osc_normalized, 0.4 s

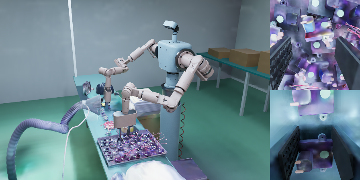R 525 -214 18, 11 -1 -99, -10 -99 0, 34. L 533 345 62, 0 -18 -98, -100 -1 0, 49. Camera 938 1679 891, -32 -88 -34, -94 34 0

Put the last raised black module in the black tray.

[-0.047, 0.172, 0.286, 0.006, 0.086, -0.234, 1.00, -0.088, -0.371, 0.273, -0.067, 0.003, 0.095, -0.35]
